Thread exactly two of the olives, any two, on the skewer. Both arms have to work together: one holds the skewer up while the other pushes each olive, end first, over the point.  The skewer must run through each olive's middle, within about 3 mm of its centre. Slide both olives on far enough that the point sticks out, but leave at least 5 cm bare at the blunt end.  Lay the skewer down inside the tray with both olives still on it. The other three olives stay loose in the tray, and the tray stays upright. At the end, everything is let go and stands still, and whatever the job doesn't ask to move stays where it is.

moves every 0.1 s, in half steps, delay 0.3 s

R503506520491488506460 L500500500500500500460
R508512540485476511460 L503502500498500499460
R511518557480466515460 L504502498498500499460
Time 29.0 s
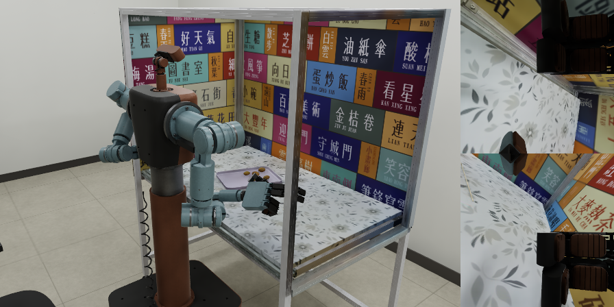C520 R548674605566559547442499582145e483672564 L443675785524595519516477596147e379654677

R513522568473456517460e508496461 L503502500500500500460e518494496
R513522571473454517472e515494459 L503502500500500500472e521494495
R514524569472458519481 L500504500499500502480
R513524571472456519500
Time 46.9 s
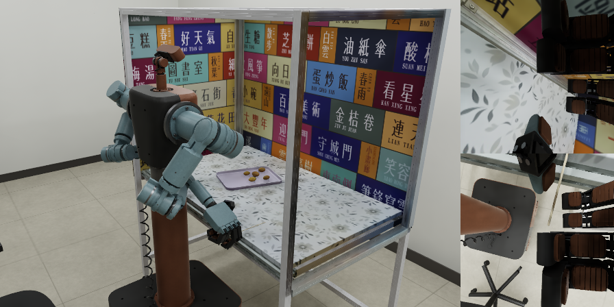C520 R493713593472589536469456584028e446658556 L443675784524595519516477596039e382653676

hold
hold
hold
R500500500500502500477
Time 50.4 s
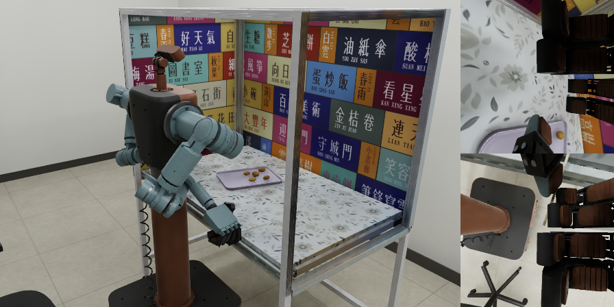C520 R493714593472589536469456584000e445657557 L491680764527595515565471570040e395661691

L577530413510546517500e542504548
L562534421512542518500e541500546
L546536429510540520500e537498544
L532534442509536519500e534496542
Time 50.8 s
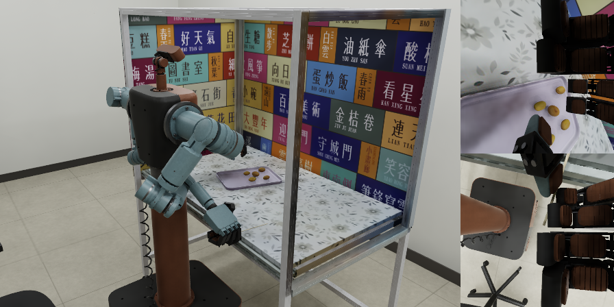C520 R493714593472589536469456584000e445657557 L512687743520597513589477539040e403663701

L521532454507528517500e530494534
L513526465507522515500e521494525
L506520477506516512500e516496519
L503512490504508508500e509498511
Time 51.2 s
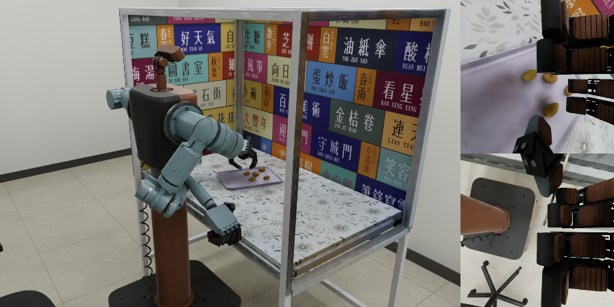C520 R493714593472589536469456584000e445657557 L520695729509599514599489512040e410663709

L501504496e503500502
hold
hold
hold
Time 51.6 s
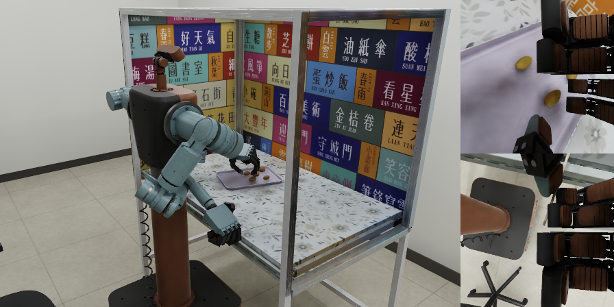C520 R493714593472589536469456584000e445657557 L520698726504599517600495504040e413662712

hold
L513504507498500499514
L526508516500500497514
L532518518500500500507
L533532519
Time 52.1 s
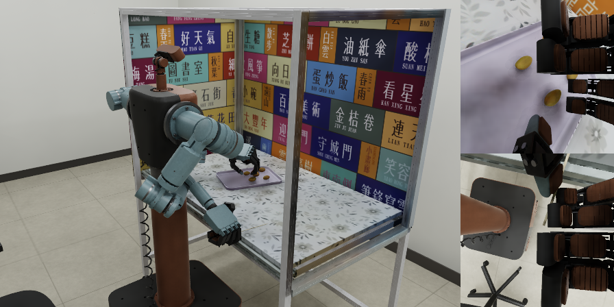C520 R493714593472589536469456584000e445657557 L521698725504599516600495503047e415661714

L519528511e517492534
L504522501e503500520
L500514500
hold
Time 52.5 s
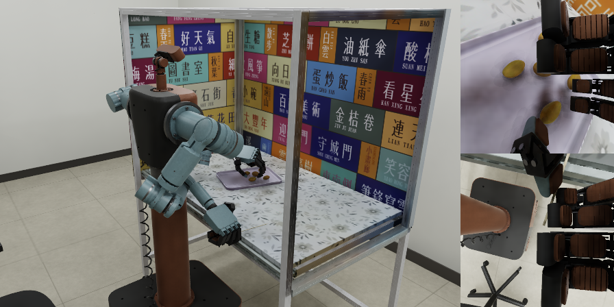C520 R493714593472589536469456584000e445657557 L528703730504599516600495504052e419659719

hold
hold
hold
L502502501
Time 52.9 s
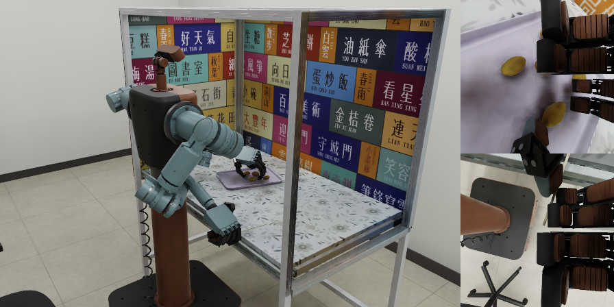C520 R493714593472589536469456584000e445657557 L527706729504599516600495503053e420659721

hold
L502502501
L502504504
L502504501
L502504501
L502504501
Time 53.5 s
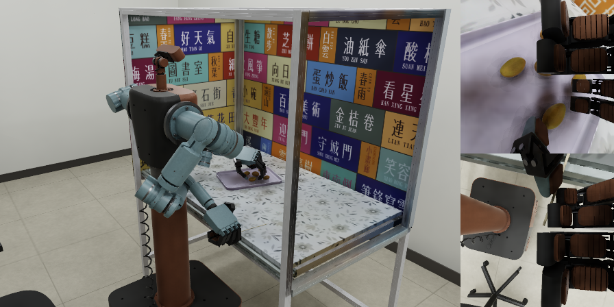C520 R493714593472589536469456584000e445657557 L528706729504599516600495504053e420658721

L502504501
hold
L500504500
L500504500
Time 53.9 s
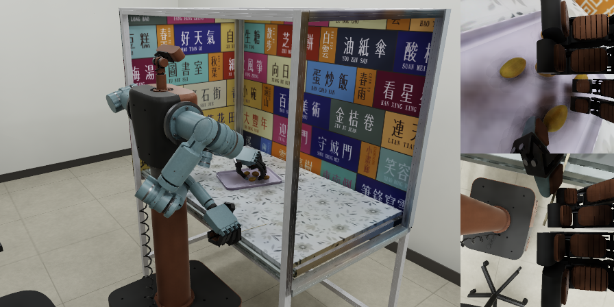C520 R493714593472589536469456584000e445657557 L528707730504599516600495504053e420658722

L501504498e497502510
L501506498e496502512
L500506500
L500504500
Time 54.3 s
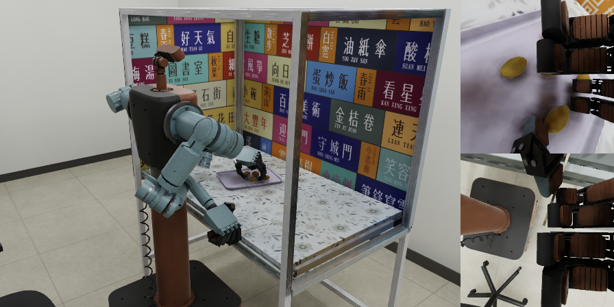C520 R493714593472589536469456584000e445657557 L528707730504599516600495504053e420658722

L502504501
L500504500
L500504500
L500506500
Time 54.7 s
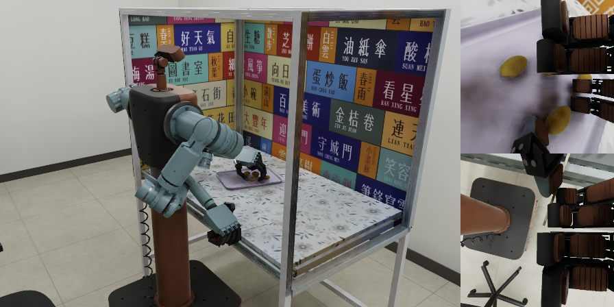C520 R493714593472589536469456584000e445657557 L528708730505599516600495504053e420658723

L500500500
L500500500
hold
hold
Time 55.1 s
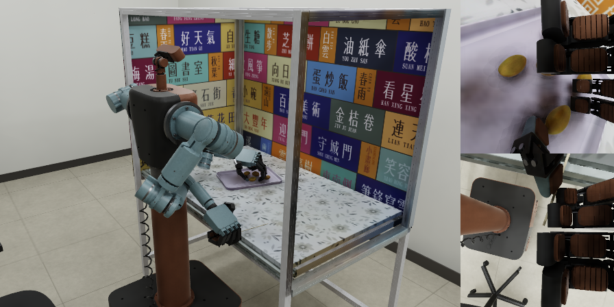C520 R493714593472589536469456584000e445657557 L528708730505599516600495504053e421658724

hold
L500502500500500500460
L500502500500500500460
L500502500500500500493
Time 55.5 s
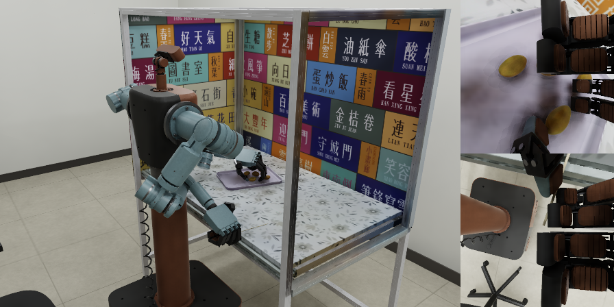C520 R493714593472589536469456584000e445657557 L528708730505599516600495504053e420658724

hold
hold
L500502500
hold
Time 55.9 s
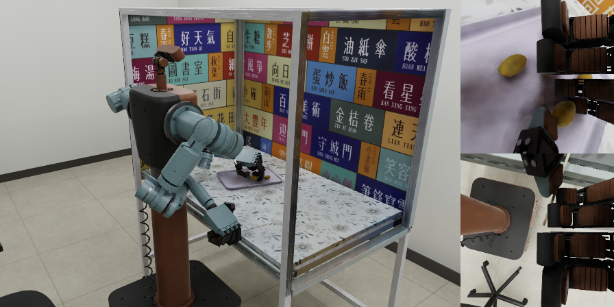C520 R493714593472589536469456584000e445657557 L528708730505599516600495504018e421658724

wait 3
L497484500
L493466503500496500500
L466478513501480498500
L440494521501468498500
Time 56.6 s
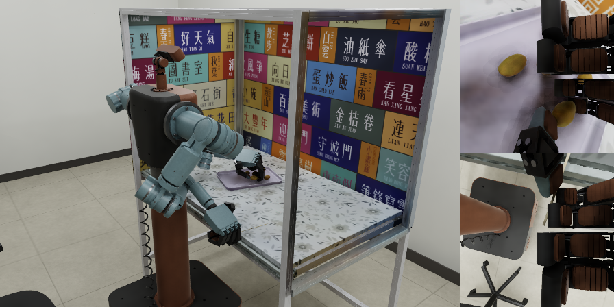C520 R493714593472589536469456584000e445657557 L528707730504599515600495504018e418659721

L430502519499464502500
L430504519499462502500
L430504519500464500500e432506434
L432504520499464502500e436500442
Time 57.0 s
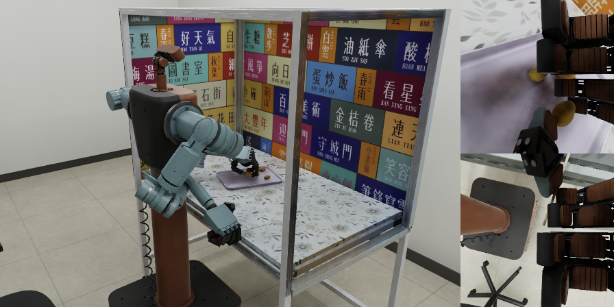C520 R493714593472589536469456584000e445657557 L517704735501598517597495525018e407664710

L434510517499466502500
L435512515498466499500
L462522505496480499500
L490530497494494501500e487508508
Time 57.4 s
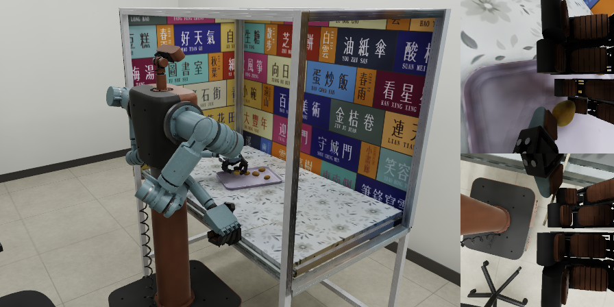C520 R493714593472589536469456584000e445657557 L503705740496598518586495551018e396664696

L498516499e486514517
L501504498
hold
hold
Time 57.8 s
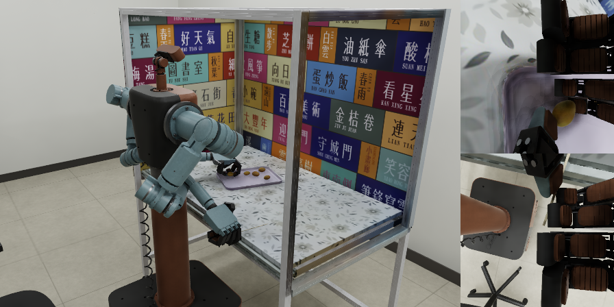C520 R493714593472589536469456584000e445657557 L498708741494599516581495559018e393661690

L498502499500500500540
L498504499500500500540
L500502500500500500515
L500498500500500500505e485512514
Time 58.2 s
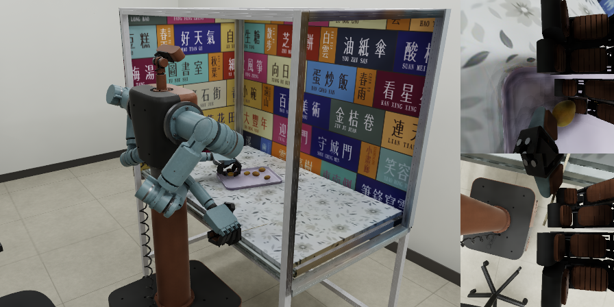C520 R493714593472589536469456584000e445657557 L498708741494599516581495559038e392662691

L501498498e482514519
L501496498
hold
hold
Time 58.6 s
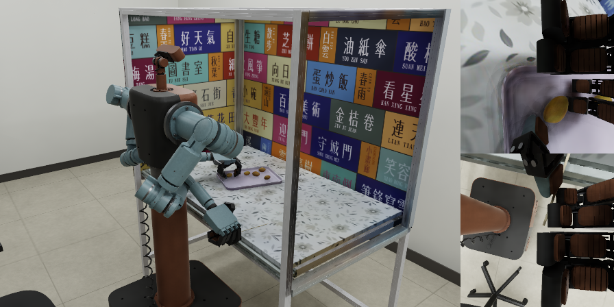C520 R493714593472589536469456584000e445657557 L498708741494599515581495559050e391663692

hold
hold
L499472502500506500500
L498444499500510500500
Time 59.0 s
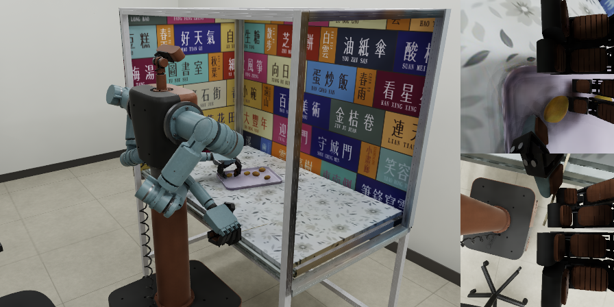C520 R493714593472589536469456584000e445657557 L498708741494599515581495559050e387665697

L493462503506528499500
L490488503506546499500
L488498513512550501500
L491496509509548501500
L489498505504548501500
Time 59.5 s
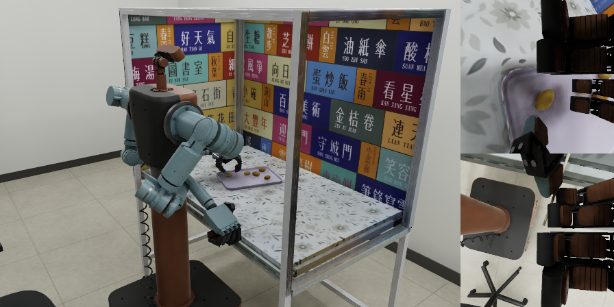C520 R493714593472589536469456584000e445657557 L497701739498599513591497541052e379672718

L491496506503548500500
L492494504500546500500
L494494505501546498500
L495496504501548498500
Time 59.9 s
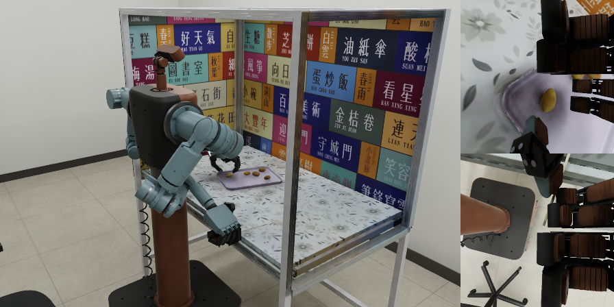C520 R493714593472589536469456584000e445657557 L494700738504599516600496503052e380672743

L493494503500548500500
L498492503500534500500
L500494503500520500500
L500498500500510500500
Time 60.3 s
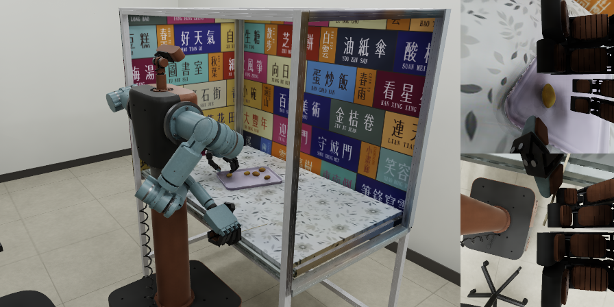C520 R493714593472589536469456584000e445657557 L492699738510599513594495466053e390666756

hold
hold
hold
L515504503500496500488
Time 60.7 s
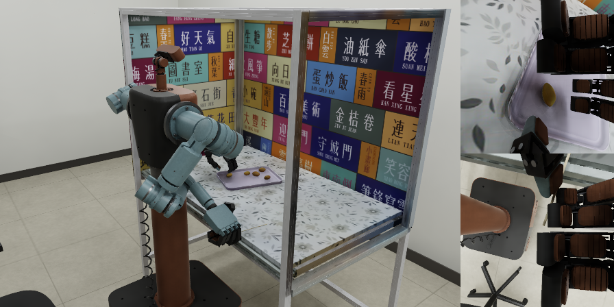C520 R493714593472589536469456584000e445657557 L492699740511599513591495458053e396662760

L530510507500492500488
L537522510500490500500
L540532509500490500500
L523528502
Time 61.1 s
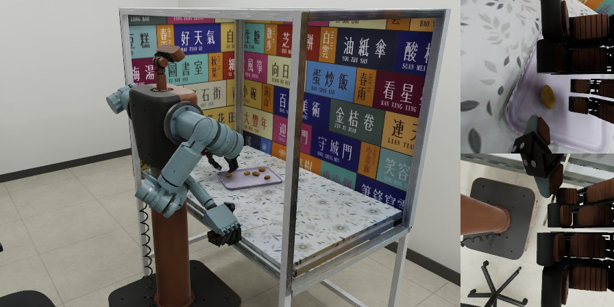C520 R493714593472589536469456584000e445657557 L495700740511599513592495460040e399662759

L506524499
L500514500
hold
hold
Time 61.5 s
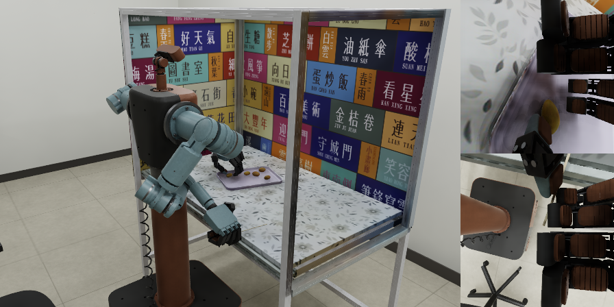C520 R493714593472589536469456584000e445657557 L500707741510598514593495464040e404661757

hold
L501502498
L503502500
L503502500
L503504500
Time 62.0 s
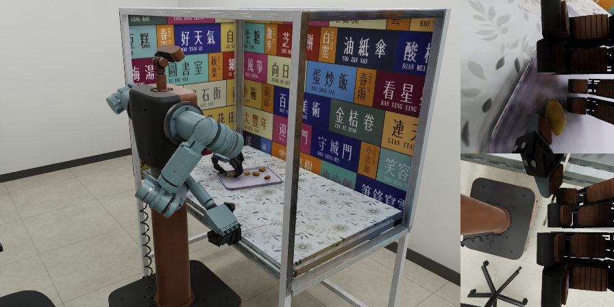C520 R493714593472589536469456584000e445657557 L500707741510599514593495465040e404661756

L501504498
L501504498
L502506501
hold
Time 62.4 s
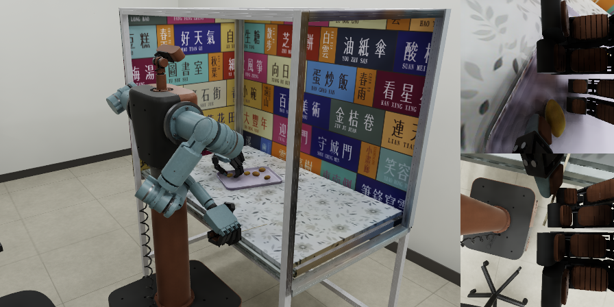C520 R493714593472589536469456584000e445657557 L501708741510599514593495465040e405660756

hold
hold
hold
hold
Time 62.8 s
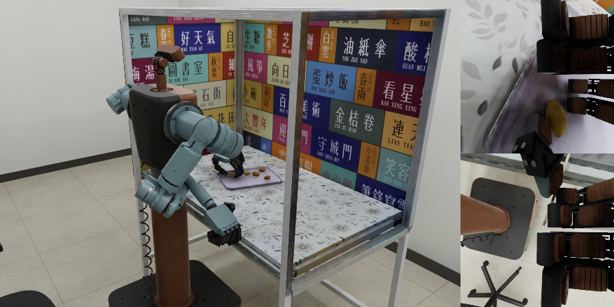C520 R493714593472589536469456584000e445657557 L501708741510599513593495464040e406660756

L500502500500500500470
L500502500500500500470
L500502500
L500504500
hold
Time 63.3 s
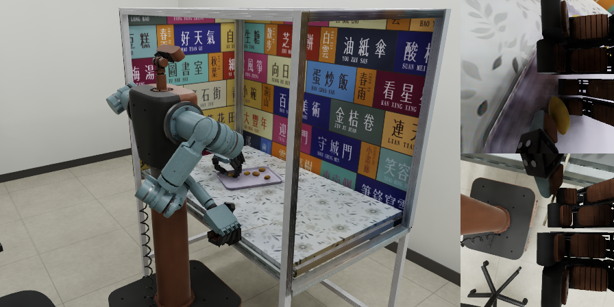C520 R493714593472589536469456584000e445657557 L501709741510599514593495464013e406660756

L500504500
hold
hold
hold
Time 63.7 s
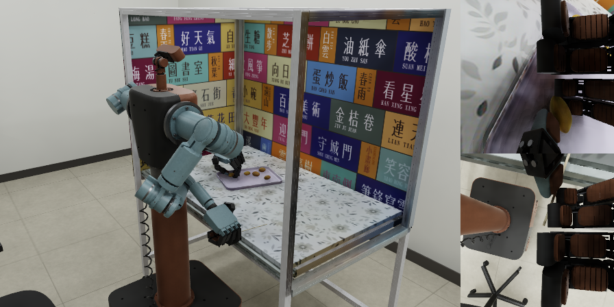C520 R493714593472589536469456584000e445657557 L501709741510599513593495465013e406660756

hold
R498476499
R498454499500498500500
R509462509501482498500
R518472516501466498500
R523480519500462500500e516500464
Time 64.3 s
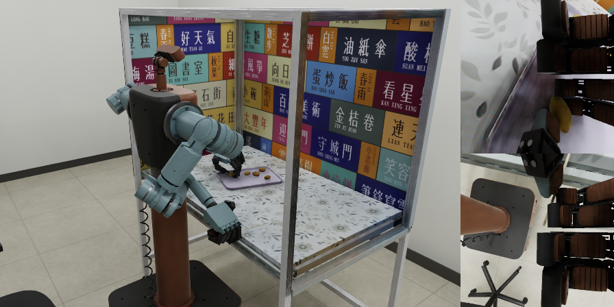C520 R493709593472589536469456584000e445656555 L501709741511599513593495465013e407660756

R523488519500462500500e518502464
R523490519501464498500
R524490517501462498500
R524490517500462500500
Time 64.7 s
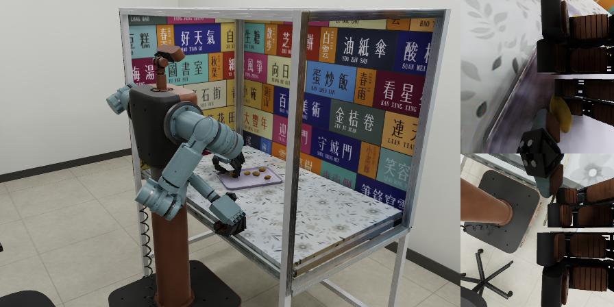C520 R497704597463589527447456573000e448657549 L501709741511599513593495465013e407660756

R524490517500462500500
R530480527501464496500
R535470533500466490500
R540458544499474484500
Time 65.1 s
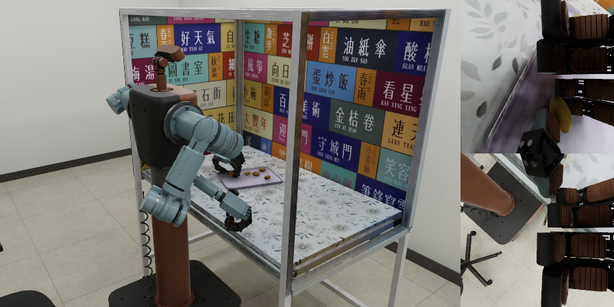C520 R502702601457589515428456554000e455658542 L501709741511599513593495465013e407660756

R543448550497480480500
R544446556498480479500
R544446556498480479500
R545446554498480479500
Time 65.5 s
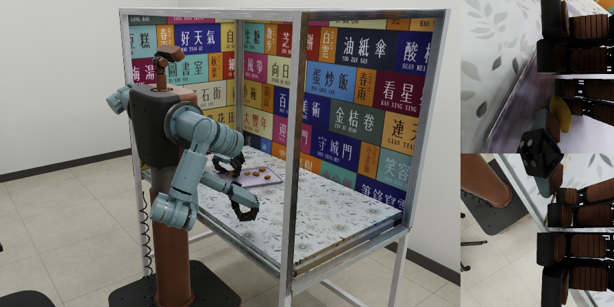C520 R511694610464593502414466537000e462662543 L501709741511599513593495465013e407660756

R545444554499480477500
R543444553498480479500
R543446553498480479500
R545444554498480479500
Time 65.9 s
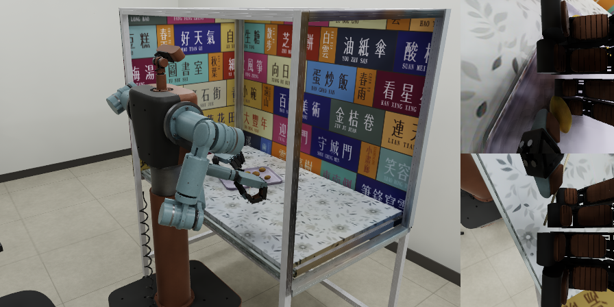C520 R521682622481598495404482523000e468667551 L501709741511599513593495465013e407660756

R545444554498480479500
R543444553500480480500
R543446553498480479500
R543444553498480479500
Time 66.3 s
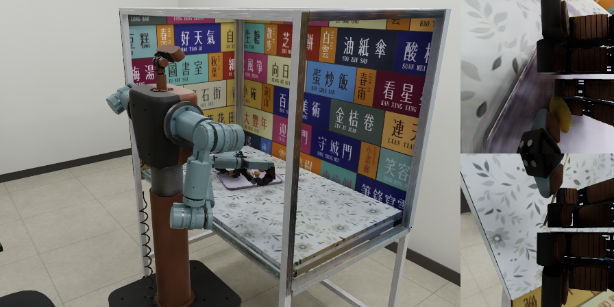C520 R530670634498600491400499506000e477671560 L501709741511599513593495465014e407660756

R544444551496480478500
R534458539499484484500
R521472525500490490500
R510488510
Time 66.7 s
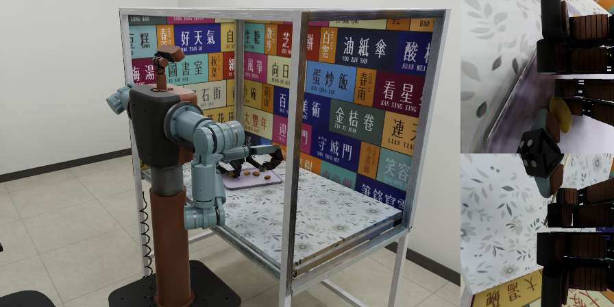C520 R539658646516598489402515490000e486672566 L501709741511599513593495465014e407660756

R503496502
hold
hold
hold
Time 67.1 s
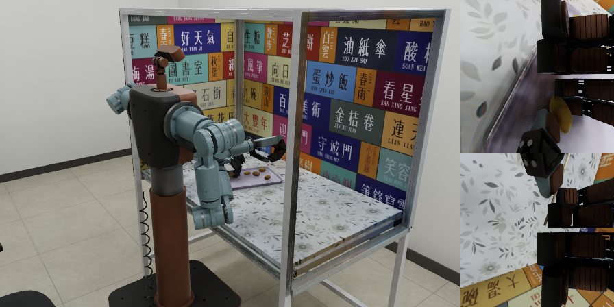C520 R542654649521597490403520486000e492673569 L501709741511599513593495465014e406660756

L500482500
L500464500
L502448501
L499438502
L499452502
L499470502
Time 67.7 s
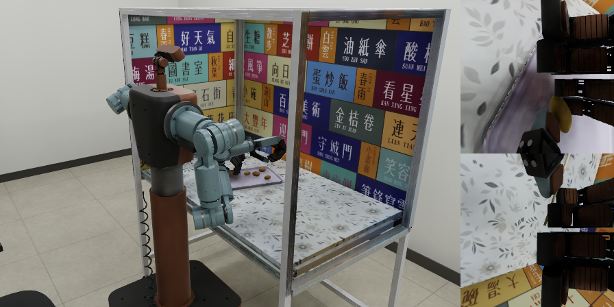C520 R542655649521597490403520486000e492673569 L502701741510599513593495465014e404660757

L500486500
hold
hold
hold
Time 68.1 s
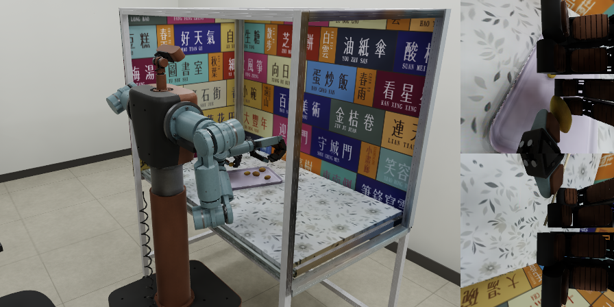C520 R542655649521597490403520486000e492673569 L502694741511598513593494464014e402661759

L508492496498498496500e502502494
L529472487494492484500e500512476
L550448479489482470500e498522454
L560428482484472461500e496530433
L560418499480462459500e495530418
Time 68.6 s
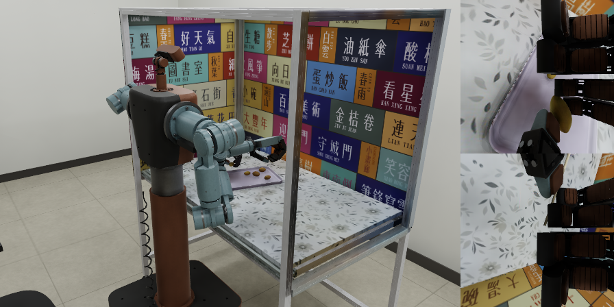C520 R542655649521597490403520486000e492673569 L504692740516598513594489467014e401662756

L549416525478450462500e492528408
L528430554476444468500e488522403
L504454574477442476500e489514406
L485478583478444486500e489508413
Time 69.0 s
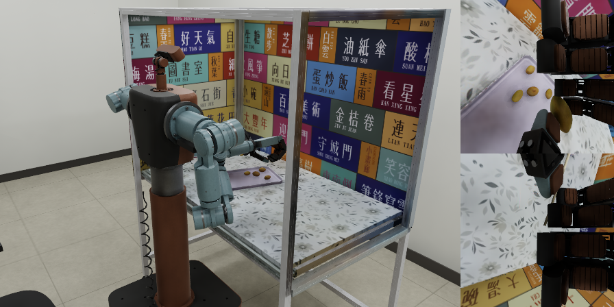C520 R542655649521597490403520486000e492673569 L517674742543590511590457499014e401667741

L471500578477452494500e491502427
L470510562484464498500e494498444
L480510535490480500500e496498468
L492504511496492499500e498500489
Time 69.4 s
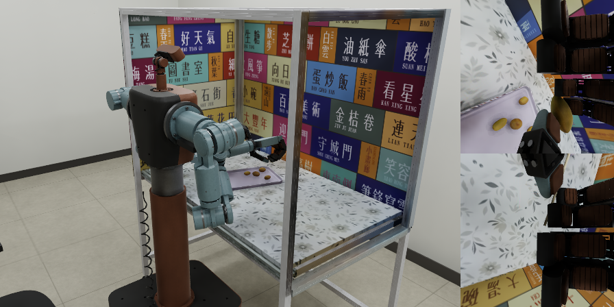C520 R542655649521597490403520486000e492673569 L516668760548586517575450542013e398670724

hold
hold
hold
hold
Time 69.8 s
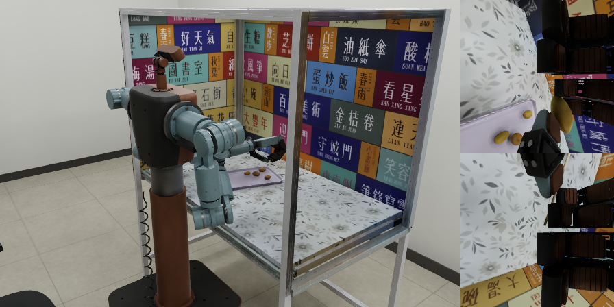C520 R542655649521597490403520486000e492673570 L513669764547587518571452552013e398670718

R495502521
R490504545
R487502567
R486502581
R485502586
R484502584502498501500
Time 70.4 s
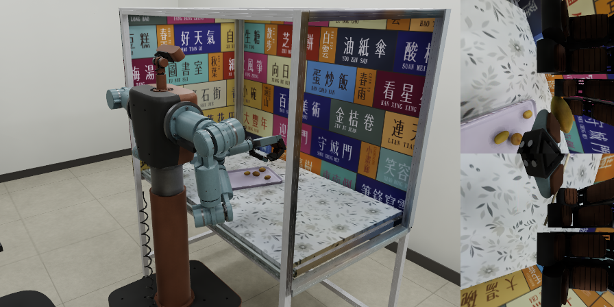C520 R541655657522597489403520486000e492672577 L513669764547587518571452552013e398670718

R484502584
R484502584
R484502584
R484502584
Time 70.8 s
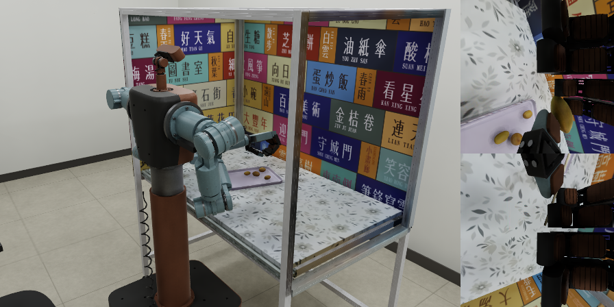C520 R538657676521597490403519485000e491669592 L513669764547587518571452552013e398670718

R484502584e517460569
R484502584e520454568
R490498562
R494498540
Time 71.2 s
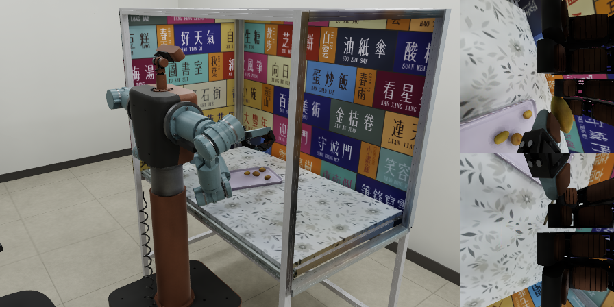C520 R534658695520597490403518485000e491663605 L513669764547587518571452552013e398670718

R496500519
R500500500
R500500500
hold
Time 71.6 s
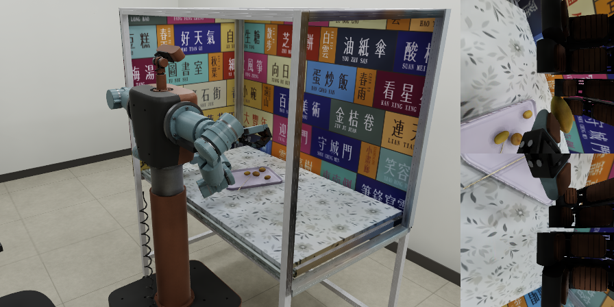C520 R532658704521597490403519485000e493657614 L513669764547587518571452552013e398670718

hold
hold
hold
R485516494496496512540
